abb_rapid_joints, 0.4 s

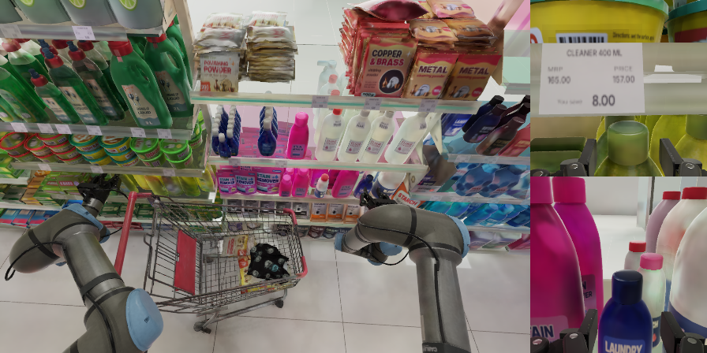R joints -103 -182 -77 66 102 -3, 745 -556 -483, 98 -2 -18, -2 -100 0, 55. L joints -40 -191 -47 54 39 3, 773 692 -465, 100 -4 -3, -4 -100 0, 56. Camera 73 -89 511, 59 3 -81, 5 -100 0
T_ROB_R: MoveAbsJ [-102.8,-181.6,-76.5,66.3,102.3,-2.6], vmax, fine, tool0;
T_ROB_R: g_MoveTo 55.1;
T_ROB_L: MoveAbsJ [-40.3,-191.3,-47.2,53.9,38.8,3.3], vmax, fine, tool0;
T_ROB_L: g_MoveTo 56.0;

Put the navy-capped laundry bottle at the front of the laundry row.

T_ROB_R: MoveAbsJ [-101.3,-184.1,-65.3,57.7,100.6,-2.2], vmax, fine, tool0;
T_ROB_R: g_MoveTo 50.9;
T_ROB_L: MoveAbsJ [-34.5,-186.8,-62.4,63.7,33.0,4.2], vmax, fine, tool0;
T_ROB_L: g_MoveTo 87.3;
